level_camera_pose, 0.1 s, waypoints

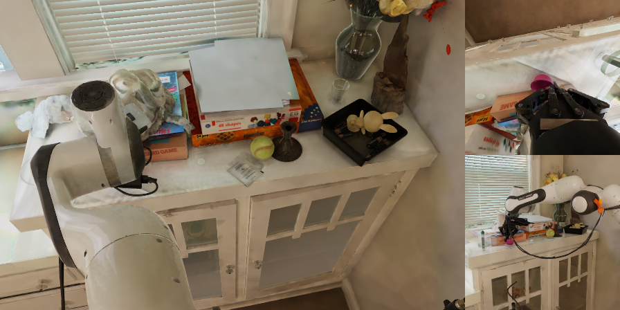R -285 716 535, -16 95 28, -99 -16 -3, 6. Camera 757, 0 78 63, 100 0 0
R429679384484595528401484497006

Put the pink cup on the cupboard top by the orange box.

R428681385483594529401484497023
